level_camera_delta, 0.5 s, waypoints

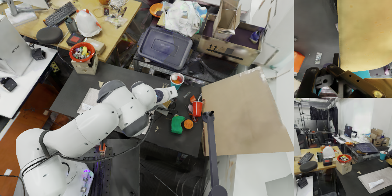R 144 1150 621, 28 84 47, -86 0 52, 85. Camera 1213, 0 89 46, 100 0 0

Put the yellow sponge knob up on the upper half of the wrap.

R485507470500499499501
